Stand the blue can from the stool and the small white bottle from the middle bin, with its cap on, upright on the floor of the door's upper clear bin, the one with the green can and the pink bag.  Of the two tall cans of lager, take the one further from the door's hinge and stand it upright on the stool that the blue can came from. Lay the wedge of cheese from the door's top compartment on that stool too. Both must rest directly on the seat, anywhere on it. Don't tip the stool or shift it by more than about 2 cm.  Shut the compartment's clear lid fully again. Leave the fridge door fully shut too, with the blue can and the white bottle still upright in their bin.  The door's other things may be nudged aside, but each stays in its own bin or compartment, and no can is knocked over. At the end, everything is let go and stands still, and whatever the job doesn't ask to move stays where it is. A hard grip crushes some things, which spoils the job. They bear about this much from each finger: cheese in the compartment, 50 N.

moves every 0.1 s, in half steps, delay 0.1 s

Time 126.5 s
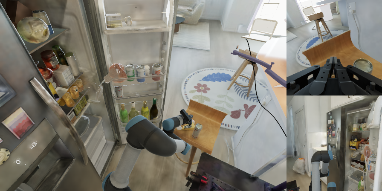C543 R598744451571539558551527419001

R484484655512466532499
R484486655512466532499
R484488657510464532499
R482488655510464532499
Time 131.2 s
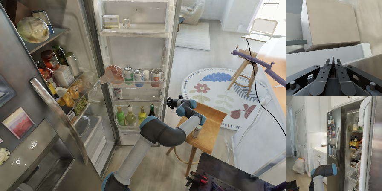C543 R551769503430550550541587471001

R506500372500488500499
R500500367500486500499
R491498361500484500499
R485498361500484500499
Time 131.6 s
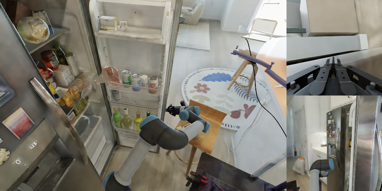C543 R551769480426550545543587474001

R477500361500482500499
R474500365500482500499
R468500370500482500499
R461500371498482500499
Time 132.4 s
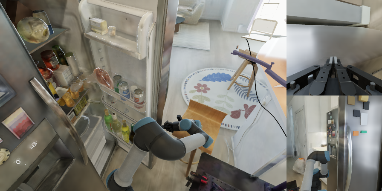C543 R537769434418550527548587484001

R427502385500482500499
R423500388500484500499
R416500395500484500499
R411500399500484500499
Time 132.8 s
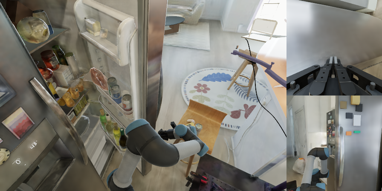C543 R523769414415550518549587490001

R406502404498484500499
R402502408498484500499
R400502417498486500499
R400500423500486502499
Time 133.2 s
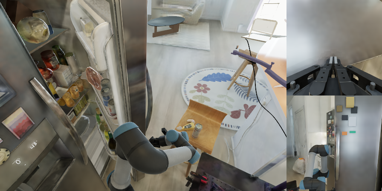C543 R506768397414550509550586495001

R404500434500488502499
R407500441500490500499
R414502452500492500499
R419502458500494500499
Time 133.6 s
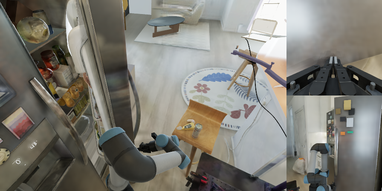C543 R488768385413550503550587498001

R430502468500494500499
R435502471
R447502476500496500499
R452500481
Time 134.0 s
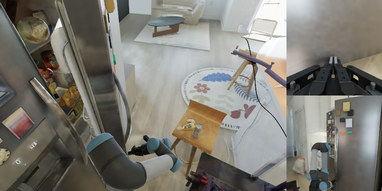C543 R477768380414550500550586500001

R461500487498496500499
R467500489
R481502493
R486502496
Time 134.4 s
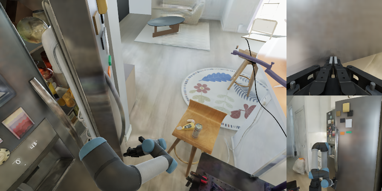C543 R469768376414550498550586501001

R494502499
hold
hold
hold
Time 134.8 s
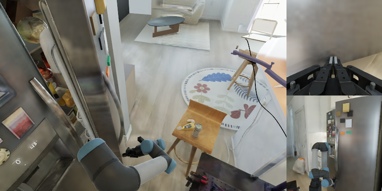C543 R467768376414550498550586501001

R498500500
R496500497500498502499
R490500497
R487500494
R485500494
R485500494
R482500496
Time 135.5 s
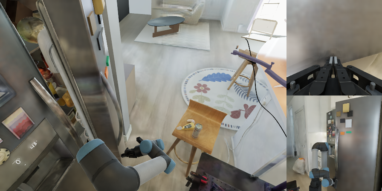C543 R465768375413550498550587501001

R482500496500498500499
R482500496
R484500496
R482500496
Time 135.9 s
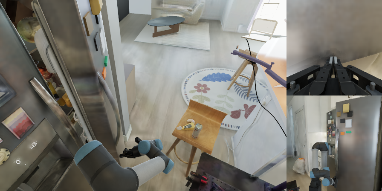C543 R462769374413550497550587501001

R482500496500498500499
R480500495
R482500496
R482500496500498500499
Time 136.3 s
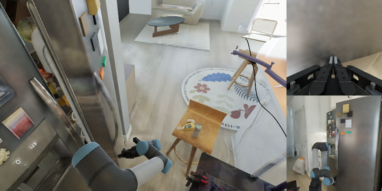C543 R460769374413550496550587502001

R482500496
R480500495
R480500495
R478500495500498500499
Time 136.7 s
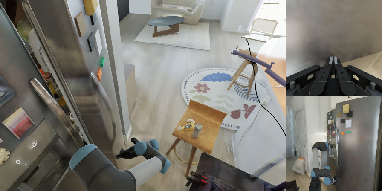C543 R457769373414550495550587502001

R477500495
R473500494500496500499
R471500494
R469500494
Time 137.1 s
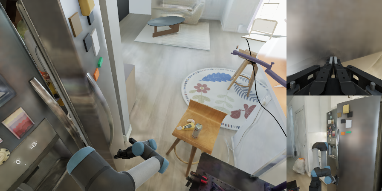C543 R453769372414550494550586503001

R471500494500498500499
R469500494
R467500493
R458500494500498502499
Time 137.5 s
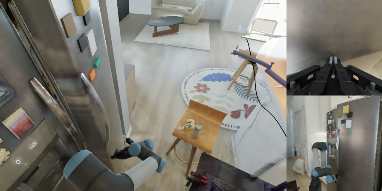C543 R447769371414550493550586504001

R452500493
R448500495500496500499
R448500495
R448500497500496500499
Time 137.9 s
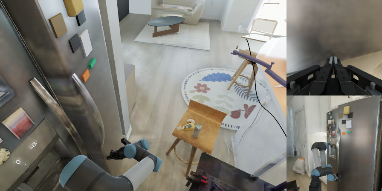C543 R439769371414550492550586505001

R448500497
R454500498
R460500498
R472500500
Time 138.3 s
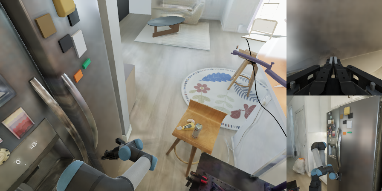C543 R430769370414550491550587505001

R482500499
R500496500
R512492500
R536480505
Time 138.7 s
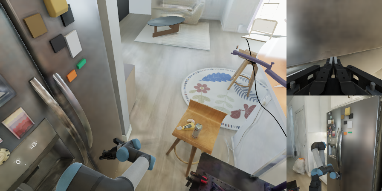C543 R428768370414550490550587505001

R553470507
R577456511500498500540
R587450512500498500540
R585452512502500500540
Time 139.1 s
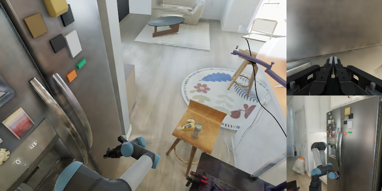C543 R438763371414550489549587505008

R573458510502502498540
R552470507502500498540
R535478507500500498540
R518490504500500500532
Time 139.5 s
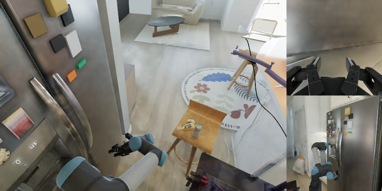C543 R449756373414550490550587506059

R510496503500500500519
R504498501500500500507
hold
hold
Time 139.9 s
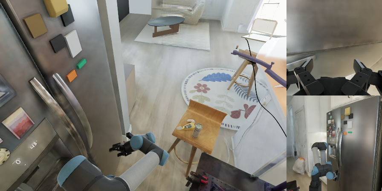C543 R451755373414550490550587506085

hold
hold
hold
hold
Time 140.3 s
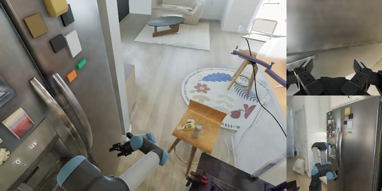C543 R451755373414550490550587506085

hold
hold
hold
hold
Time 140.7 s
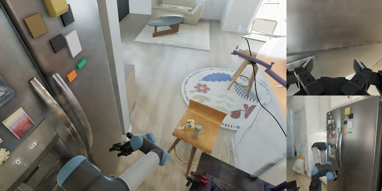C543 R451755373414550490550587505085

hold
hold
hold
hold
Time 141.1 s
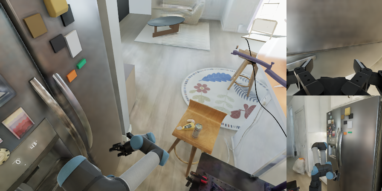C543 R451755373414550490550587505085

done
